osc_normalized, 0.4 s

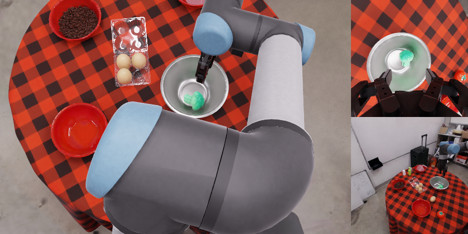R 583 -182 176, -24 18 -96, -78 56 30, 64. Camera 199 -6 1083, 29 -7 -95, -24 -97 0

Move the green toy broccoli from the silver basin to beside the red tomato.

[0.002, 0.001, -0.218, 0.002, 0.011, -0.032, -0.51]
